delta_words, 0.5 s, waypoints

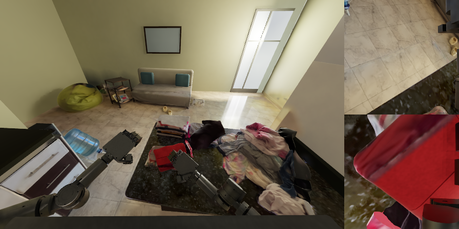R 42 643 399, -3 88 47, 28 46 -84, 43, tips -59 -65 138, -68 -114 135, -45 -133 134, -6 -90 63. L -229 508 404, -11 95 28, 9 -27 96, 44, tips -58 83 128, -63 132 123, -41 159 128, -11 105 33. Base. Camera 718, 0 56 83, 100 0 0

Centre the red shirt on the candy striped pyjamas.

R down 4 tipaway 0 open 2t500500500i500501500m500501500r500500501 L tipaway 0 open 1t500500500i500499500m500499500r500500500 B500500500
